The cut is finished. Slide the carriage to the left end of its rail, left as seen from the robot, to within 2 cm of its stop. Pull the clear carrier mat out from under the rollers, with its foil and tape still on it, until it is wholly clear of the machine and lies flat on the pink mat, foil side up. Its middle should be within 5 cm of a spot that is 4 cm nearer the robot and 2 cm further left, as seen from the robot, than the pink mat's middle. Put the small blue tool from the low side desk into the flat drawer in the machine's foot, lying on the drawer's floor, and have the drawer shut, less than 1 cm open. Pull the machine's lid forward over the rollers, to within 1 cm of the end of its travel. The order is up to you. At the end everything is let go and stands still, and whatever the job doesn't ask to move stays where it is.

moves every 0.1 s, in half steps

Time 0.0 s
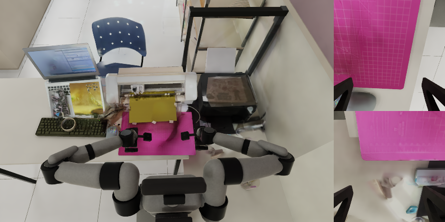C560 R549766348501600500497500600089e605679297 L455766344497600501507502400089e405678288

L507500514502500500494
L517500529506502500494
L537500566512502499477
L550502596518502499481
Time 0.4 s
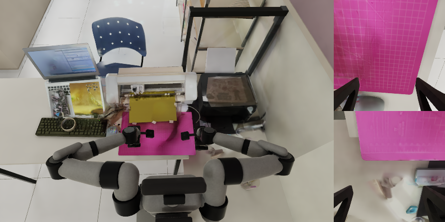C560 R549766348501600500497500600089e605679297 L459767353497600506508506400068e408682294

L561502611522502499471e541540578
L565504609522504499481e547538576
L567496613524504499471
L567496615524504499481
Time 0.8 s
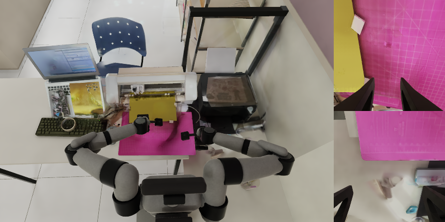C560 R549766348501600500497500600089e605679297 L470768375497598521507521402028e416691308

L563498611524502499474
L560510599522502499483
L549526568514504499487
L534538544506504498500
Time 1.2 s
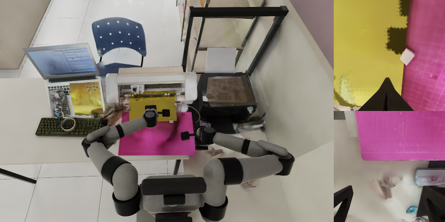C560 R549766348501600500497500600089e605679297 L480771392497595532506533406000e426699317

L519550519
L506556510
L504544500
L504530498
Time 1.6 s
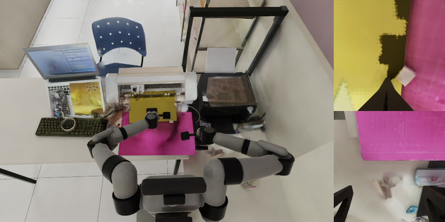C560 R549766348501600500497500600089e605679297 L480781393497595532507532406000e429705318

L506512504
L504508504
L502508500
L502508498
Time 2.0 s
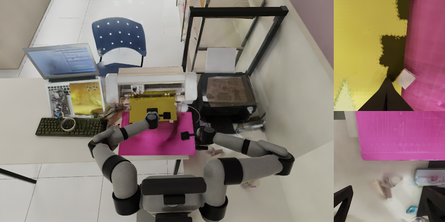C560 R549766348501600500497500600089e605679297 L481781394497594534507534406000e430706318

L500506498
L502508498
L502508498
L500508498
L500506498
L500504498
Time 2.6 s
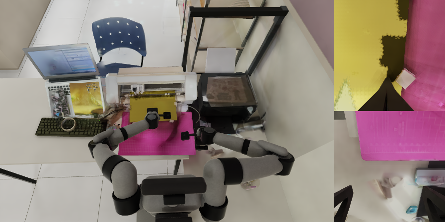C560 R549766348501600500497500600089e605679297 L481781395498594534506534406000e429706318

L500504498
L498504498
L500504498
L500504498
L498504498
L500504498
L500504498
L500504498
L499506488
L499508480
L504508458
L505508438
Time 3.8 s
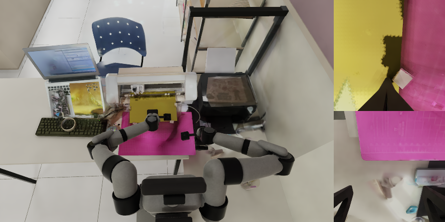C560 R549766348501600500497500600089e605679297 L482781391498593536506536407000e428707317

L503508430
L501510428
L499510426
L501510424
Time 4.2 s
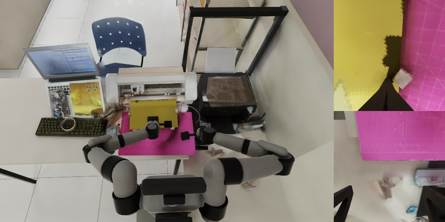C560 R549766348501600500497500600089e605679297 L483782379498593536505536407000e424707313

L501510424
L499508426
L499506426
L499504428
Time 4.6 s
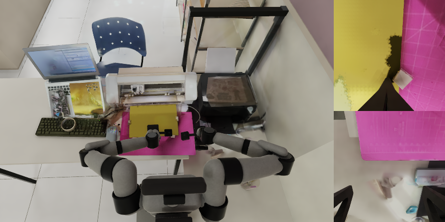C560 R549766348501600500497500600089e605679297 L483783365498594535505535407000e421709308

L501506430
L503508436
L501508440
L501508440
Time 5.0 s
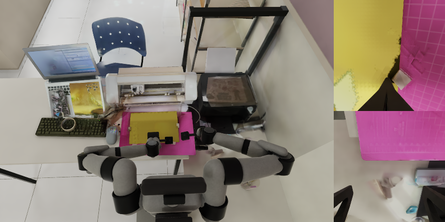C560 R549766348501600500497500600089e605679297 L484783355498593537506537407000e419711305

L498508452
L497506466
L495506476
L495506482
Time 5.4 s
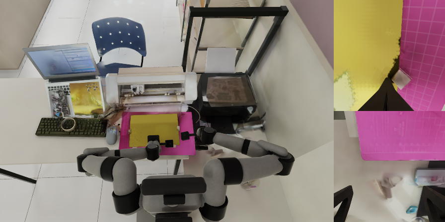C560 R549766348501600500497500600089e605679297 L484783351499593537506537407000e418712303

L497506484
L497506486
L495506486
L495506486
L497506486
L496506490
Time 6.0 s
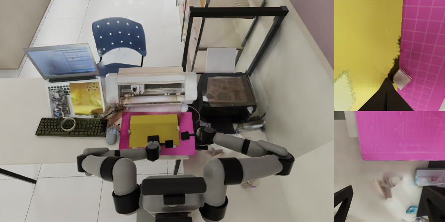C560 R549766348501600500497500600089e605679297 L484783351499593536506536407000e418711303

L496506490
L496506490
L496506490
L496506492
L498506492
L498506492
L498506492
L498506492
L498506492
L498506492
L496502492
L498498492
L498480498
L500462506
L486448543500500500514
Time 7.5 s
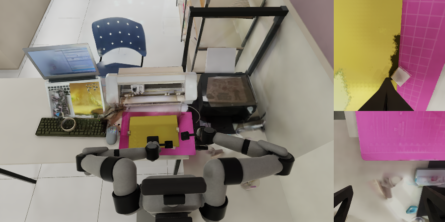C560 R549766348501600500497500600089e605679297 L483782349498595531506531405001e417709304

L478436587504500500506
L461442624506500500505e495422522
L448456636504500500500e499430520
L440460639502500500505
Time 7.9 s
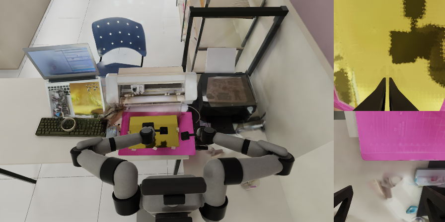C560 R549766348501600500497500600089e605679297 L475776369498596529506529404005e417698308

L446458638
L450460634502500500505
L456460634
L458456638504502500505
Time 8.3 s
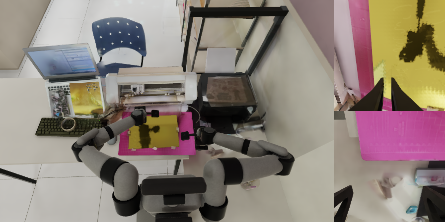C560 R549766348501600500497500600089e605679297 L462773393498597525508525404010e420694312

L458454638502504500500
L467466623502504500505
L475478607
L497508568
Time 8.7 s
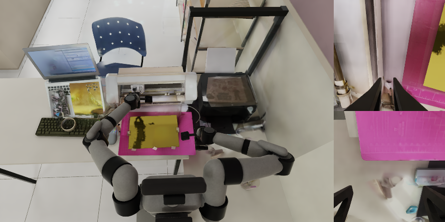C560 R549766348501600500497500600089e605679297 L452771415497597525508525403015e428696320

L508526538
L515530519
L511516517
L507488524508502498500
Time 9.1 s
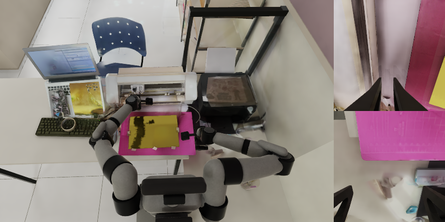C560 R549766348501600500497500600089e605679297 L453780415498598522507522403015e432700322

L507476524508502500500
L505474522508502500500
L505476520506502500500
L503476520506500500500
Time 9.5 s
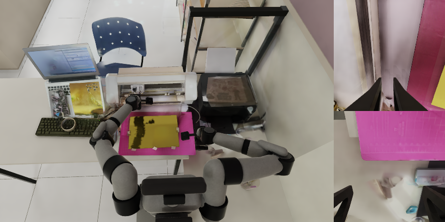C560 R549766348501600500497500600089e605679297 L453780416499597523507523403015e433700322

L503476520508500500500
L505480514506502500500
L502486510
L502490506
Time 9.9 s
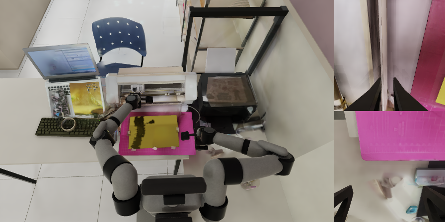C560 R549766348501600500497500600089e605679297 L453778417498597524507525403015e433700323

L502494504
L502498502
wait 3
L500506504
L500512506
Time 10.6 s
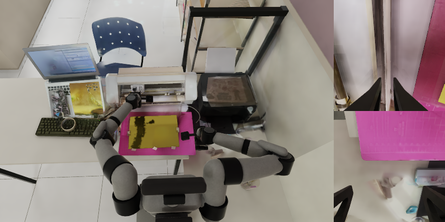C560 R549766348501600500497500600089e605679297 L454777418499597526506526404015e433700323

L502520502
L500524498
L500528494
L498530494
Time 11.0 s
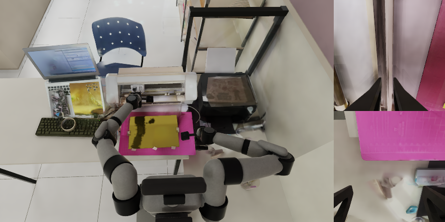C560 R549766348501600500497500600089e605679297 L454779419498596526506526404015e435701324

L500522494498498500495
L500514494498498500495
L501510488498500500486
L501508482498500500489
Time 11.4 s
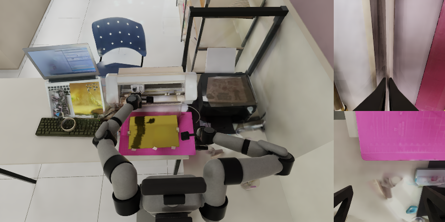C560 R549766348501600500497500600089e605679297 L454780419498596527506527404004e434702323

L503508468
L502508462
L502508462
L502508464
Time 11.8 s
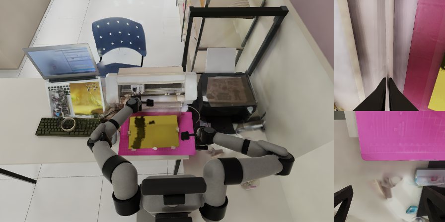C560 R549766348501600500497500600089e605679297 L454780413498596527505527404004e430701320

L501508474
L501508482
L501508488
L500508490
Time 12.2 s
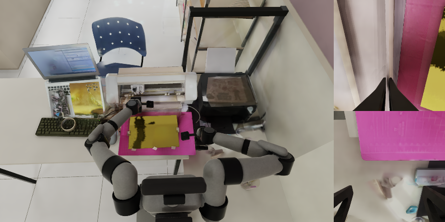C560 R549766348501600500497500600089e605679297 L454780411498596527505527404004e428701319

L500508492
L500508492
L500508492
L500508492
L500508492
L500508494
L500508494
L500506494
L500506494
L500506494
L500506494
L500506496
L500506496
L500504496
L502504496
L500506496
L500504496
L500504496
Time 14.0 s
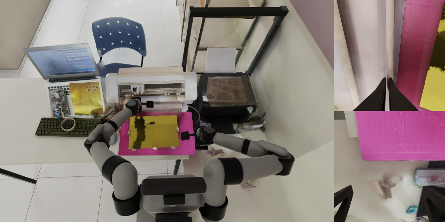C560 R549766348501600500497500600089e605679297 L454780411498596527506527404004e428701319

L500504498
L500504498
L502504498
R514504505500490498500 L502504498
R530506511502480498500 L502504498
R571514523504460494495 L502504496
R599518532506444490495 L502504498
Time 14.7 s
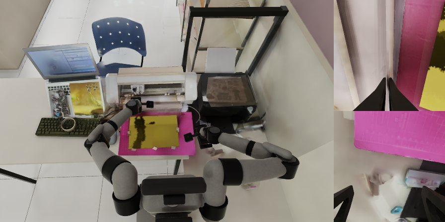C560 R556768352501600504473496596086e607675293 L454780411498596527506527404004e428701319

R621522533507438488492 L502504498
R617522533506434490494 L502504498
R616522539508434490492 L500504496
R613526535506432490495 L500504498
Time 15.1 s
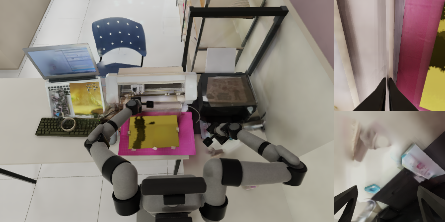C560 R579772360505599511430495571075e608672288 L454780411498596527506527404004e428701319

R609528533506432490492 L502504498
R607528535506432492495 L502504498
R595532534504430494492 L500504498
R591536532504430494495 L500504496
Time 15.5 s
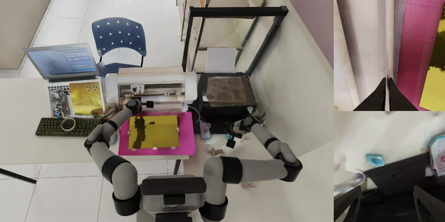C560 R602776369504598520403498526065e608677292 L454780411498596527506527404004e428701319

R563552523502450496500e492548540 L500504496
R544568512500470498500e488552538 L502504498
R510574508498482502500 L500504498
R496572510 L502504498
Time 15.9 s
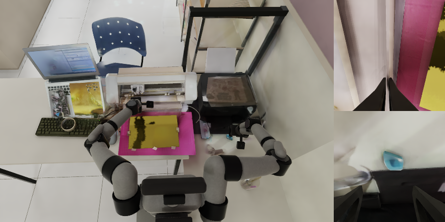C560 R611788372502598521400501506064e607687299 L454780411498596527506527404004e428701319

R488556505 L502504498
R490540500 L500504498
R498514504 L500504496
R502502504 L500504498
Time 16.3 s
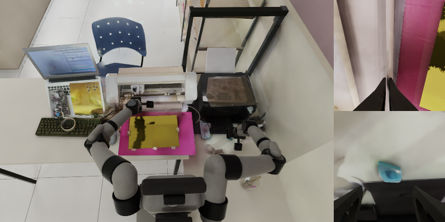C560 R610795372501598520400500505064e605692301 L454780411498596527506527404004e428701319

L502504498
L502504498
L500504496
L500504496
L502504498
L500504498
L502504498
L502504498
L500504498
L500504496
L500504498
L502504498
R496518506500502500495 L500504496
R492536510500502500495 L500504496
R488548503500500500492 L502504498
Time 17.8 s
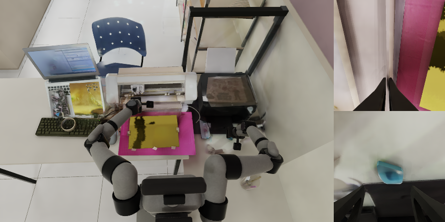C560 R610799374501598521400500506058e604695302 L454780411498596527506527404004e428701319

R490548498500500500493 L500504498
R498532498500500500494 L502504498
R500518500 L502504496
R498506502500500500492 L500504498
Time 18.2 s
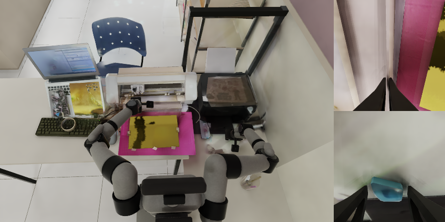C560 R609805374501598521400500506049e603699304 L454780411498596527506527404004e428701319

R498500500500500500495 L502504498
R498500500500500500492 L502504498
R500500500500500500492 L500504498
R500500500500500500492 L500504496
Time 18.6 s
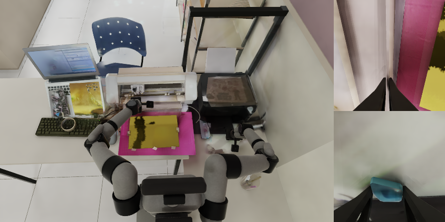C560 R609805374501598521400500506037e603699304 L454780411498596527506527404004e428701319

R500500500500500500492 L500504496
R500500500500500500492 L502504498
R500500500500500500492 L500504498
R500500500500500500495 L502504498
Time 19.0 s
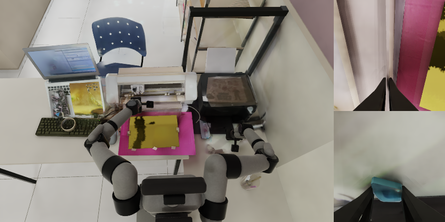C560 R609805374501598521400500506035e603699304 L454780411498596527506527404004e428701319

R500500500500500500495 L500504496
R500500500500500500506 L500504498
L502504498
L502504498
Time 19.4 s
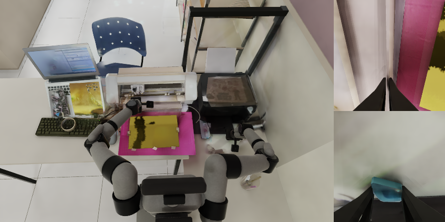C560 R609805374501598521400500506035e603699304 L454780411498596527506527404004e428701319

L500504498
L500504496
L500504496
L502504498
L500504498
L502504498
L502504498
L500504498
L500504496
L500504496
L502504498
L500504498
L502504498
R500482500 L502504498
R498464502 L500504498
R504418504 L500504498
R510382506 L500504498
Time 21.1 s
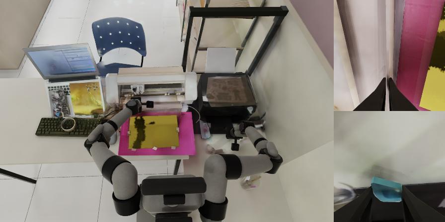C560 R607796373499598521400498506035e605693302 L454780411498596527506527404004e428701319

R503370516 L500504496
R493378520 L500504496
R453416522502498498500 L502504498
R425444529504496498500 L500504498
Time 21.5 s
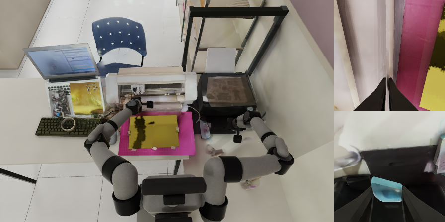C560 R602775378501597523400500507035e606682299 L454780411498596527506527404004e428701319

R392472537506492500500 L502504498
R378490541506492500500 L502504498
R368494546508492500500 L500504496
R366492546508492500500 L500504496
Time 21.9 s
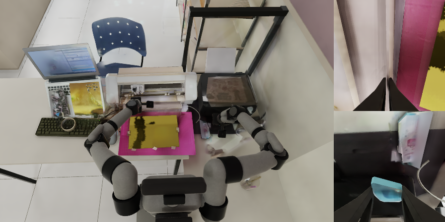C560 R579773386500596527400500503035e603683305 L454780411498596527506527404004e428701319

R368490548508492500500 L502504498
R368492546508490502500 L500506498
R368492546508490502500 L502504496
R368490546508492500500 L500504496
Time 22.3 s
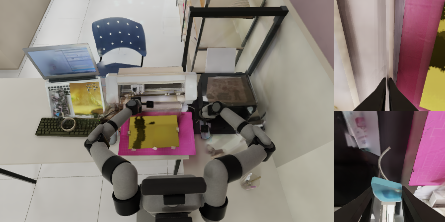C560 R556772394498595532400499497035e597688313 L454780411498596527506527404004e428701319

R368488548510494500500 L502504498
R368486550510494500500 L500504498
R370488548508492500500 L502504498
R368488548510492500500 L500504498
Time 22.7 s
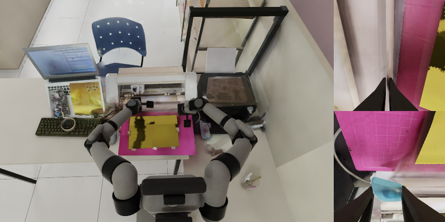C560 R527771404497593537400499493035e582696324 L454780411498596527506527404004e428701319

R386494553508494500500 L500504496
R403502556506494502500 L500504496
R440512551 L502504498
R460520544 L500504498
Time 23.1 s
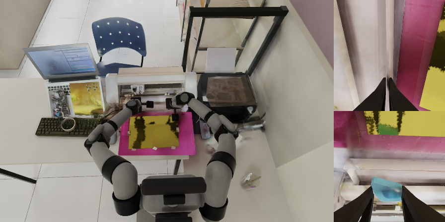C560 R512772416496591542400500491035e567700332 L454780411498596527506527404004e428701319

R477518531 L502504498
R483512517 L500504498
R486506503 L500504496
R494500500 L500504498
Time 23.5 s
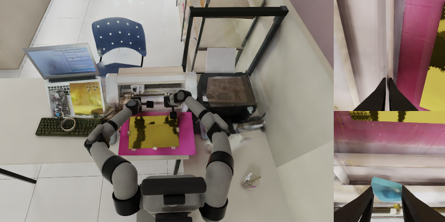C560 R509774420495591541400499490035e560701334 L454780411498596527506527404004e428701319

L502504498
L502504498
L500504498
L500504496
L500504496
L502504498
L500504498
L502504498
L502504498
L500504498
L500504496
R500506502 L500504494
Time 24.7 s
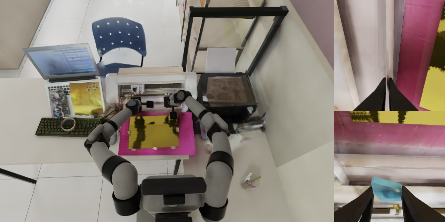C560 R509774419495591541400499490035e560701334 L454780411498596527506527404004e428701319

R500512504 L502504490
R500518502 L500504490
R496522498 L500504490
R496522498 L500504494
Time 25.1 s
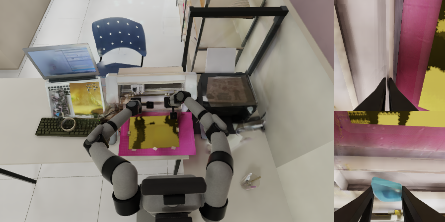C560 R510777420495591541401500490035e558702334 L455780410498596527506527404004e427700318

R498522500 L500504496
R498522500 L500504496
R498524500 L500504496
R496516500 L500504496
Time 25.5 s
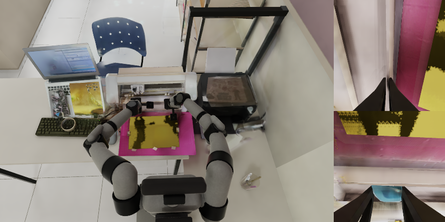C560 R510781420496591541401500490035e557704334 L455780410498596527506527404004e427700318

R498508500 L500504496
R496500502500502500514 L500504496
R498500502500502500513 L500504496
R498500502500500500508 L500504496
